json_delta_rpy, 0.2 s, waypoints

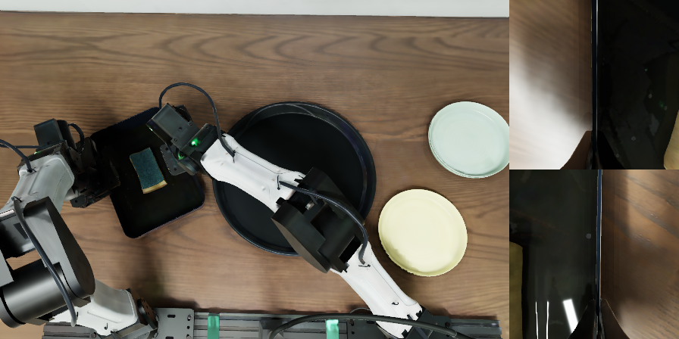R 366 201 33, 31 32 -90, 47 -87 -15, 3. L 281 357 31, 15 -8 -99, 47 -87 14, 2. Camera 31 22 915, 32 2 -95, 3 -100 -1

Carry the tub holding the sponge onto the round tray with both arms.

{"right": {"position": {"x": -1.4, "y": 0.5, "z": 9.3}, "rotation": {"roll": 0.0, "pitch": -0.1, "yaw": 0.0}, "grip": 0.00}, "left": {"position": {"x": 0.8, "y": -0.9, "z": 9.8}, "rotation": {"roll": -0.6, "pitch": -0.5, "yaw": -0.1}, "grip": 0.00}}
